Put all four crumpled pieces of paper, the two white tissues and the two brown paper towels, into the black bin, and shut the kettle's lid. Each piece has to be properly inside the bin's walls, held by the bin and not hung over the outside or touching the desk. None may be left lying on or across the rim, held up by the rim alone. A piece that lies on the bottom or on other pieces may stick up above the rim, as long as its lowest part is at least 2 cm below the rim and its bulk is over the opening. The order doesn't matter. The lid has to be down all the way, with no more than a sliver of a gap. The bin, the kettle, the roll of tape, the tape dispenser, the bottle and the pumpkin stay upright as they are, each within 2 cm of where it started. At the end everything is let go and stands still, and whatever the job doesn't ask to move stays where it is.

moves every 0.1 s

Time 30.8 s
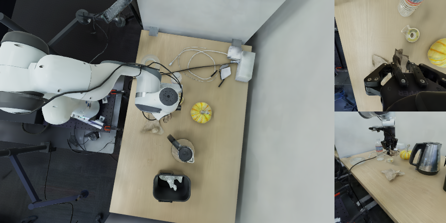C584 R501738282501600502600500490033e399612290

R498438490501489501490
R496440481502488501490
R492455460503488500490
R488467450503487499490
R485485440503486499490
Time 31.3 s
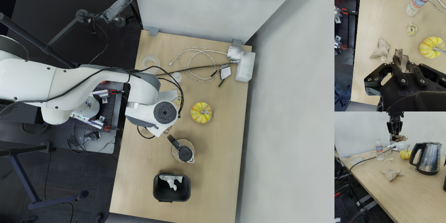C584 R496714264500600506599499514033e387609286

R486492440503485499490
R490497440503485499490
R493499438503486499490
R498499438503486499490
R501498438503486499490
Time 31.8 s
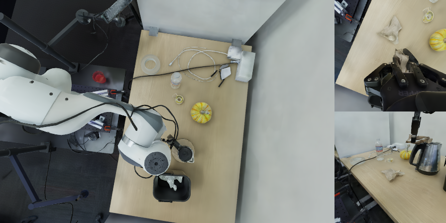C584 R491714232500599510592496540033e392611281

R506497438503486499490
R509497438503487498490
R514498438502488498490
R516498439502488499490
R518498441502490499490
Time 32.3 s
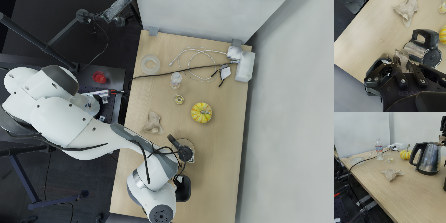C584 R496715199500599514580492560033e411619272

R519498441503491499490
R514499454502494499490
R512500467501496500490
R507498487
R503496497
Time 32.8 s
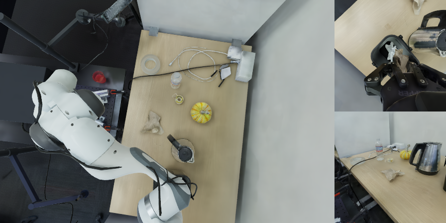C584 R501717181500599516574490566033e423632260

R500495501
R499495501
R499497500
hold
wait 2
R500511500
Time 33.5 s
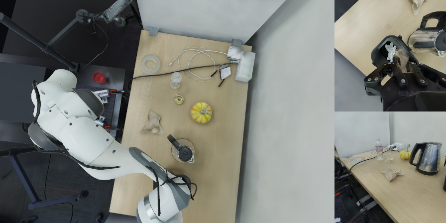C584 R501716181500599516574489566033e423632261

R500523500
R501537499
R502542499
R501538499
R501533499
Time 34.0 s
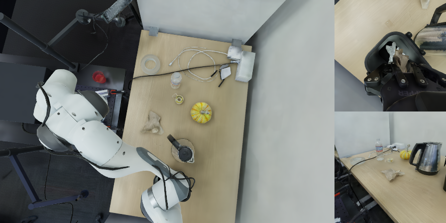C584 R501734181499599516575490566033e426635260

R501525499
R501521500
R501511499500499499514
R501503499500499499513
R501498499500500499513
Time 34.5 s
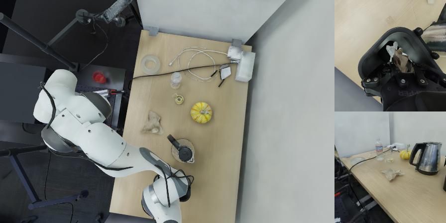C584 R501741181499599516574490566042e428637259

R501499500500500499507
hold
hold
hold
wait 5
R500486500
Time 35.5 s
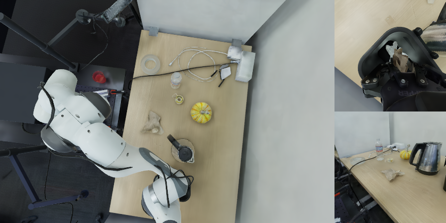C584 R501740181500599516574489566046e427636259

R500472500
R497453502500499500500
R495446503500498501500
R483459517499493500500
R473475530498488500500
